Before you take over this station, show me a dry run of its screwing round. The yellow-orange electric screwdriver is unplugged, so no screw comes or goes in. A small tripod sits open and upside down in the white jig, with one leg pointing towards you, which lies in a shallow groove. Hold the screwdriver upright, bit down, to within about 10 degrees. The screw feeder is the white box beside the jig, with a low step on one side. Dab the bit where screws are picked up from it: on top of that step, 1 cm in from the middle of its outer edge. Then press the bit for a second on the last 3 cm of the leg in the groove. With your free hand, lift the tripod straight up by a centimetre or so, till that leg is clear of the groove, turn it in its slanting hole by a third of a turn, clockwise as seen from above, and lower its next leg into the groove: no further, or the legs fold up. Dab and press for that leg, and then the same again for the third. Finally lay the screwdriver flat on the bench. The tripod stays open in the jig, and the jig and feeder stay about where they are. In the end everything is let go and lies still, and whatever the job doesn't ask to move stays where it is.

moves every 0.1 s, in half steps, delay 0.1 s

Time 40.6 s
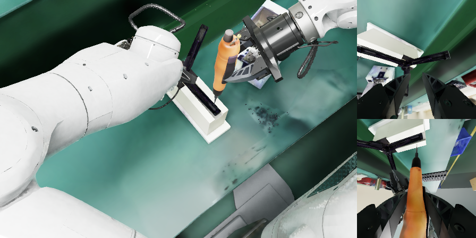C567 R519644334420553472534501406035e646585341 L491670351506587550407487533037e455565262

R503530500
R501524498
R501520498
R500518497
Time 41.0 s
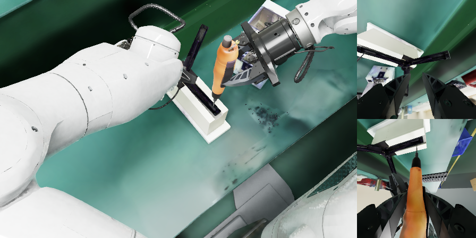C567 R519648334420553472534501406035e644584343 L491670351506587550407487533037e455565262

R501516498
R500516497
R500516497
R501512498
